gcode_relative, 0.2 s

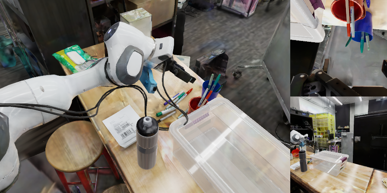R 632 410 232, 71 -30 -63, 22 96 -19, 88. Camera 159 -11 772, 38 57 -73, 83 -55 0

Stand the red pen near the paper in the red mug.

G91 G1 X0.4 Y-0.2 Z0.4 A0.0 B0.0 C0.0 S87.6
